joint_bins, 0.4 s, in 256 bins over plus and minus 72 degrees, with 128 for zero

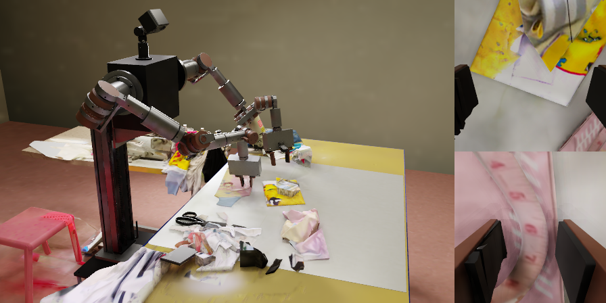R joints -38 109 41 -41 35 74 -36, 387 127 26, 4 26 -97, 100 5 6, 34. L joints -125 -73 137 -102 -34 96 -23, 520 224 118, 19 -17 -97, -67 -75 0, 72. Camera 941 -1679 873, -32 88 -34, 94 34 0

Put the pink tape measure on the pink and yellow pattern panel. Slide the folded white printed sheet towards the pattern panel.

129 126 128 122 129 134 131 118 128 128 128 128 128 128 128 254
